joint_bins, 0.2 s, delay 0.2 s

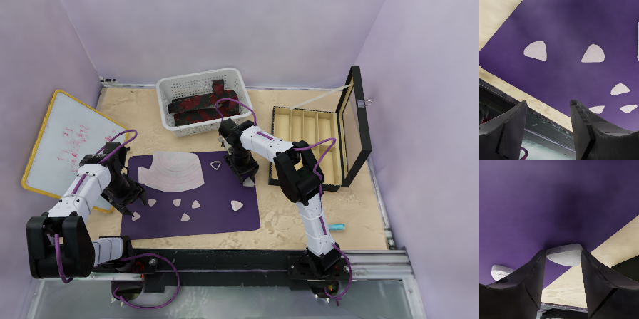R joints 38 128 98 -60 1 4, 307 -68 19, -1 -2 -100, 55 -84 1, 38. L joints 4 71 44 -62 0 -52, 161 288 77, -1 0 -100, 81 -58 -1, 44. Camera -158 -18 990, 49 -2 -87, 3 -100 4

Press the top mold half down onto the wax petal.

128 126 134 119 128 128 73 128 128 128 128 128 128 126
